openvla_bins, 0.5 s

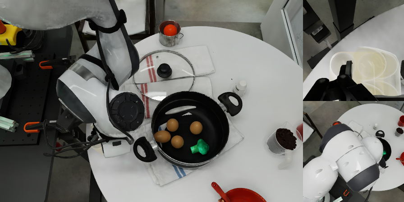R -156 72 705, -35 15 92, 52 -79 33, 67. Camera 765, -2 -46 -89

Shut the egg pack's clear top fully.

121 151 132 101 113 137 191
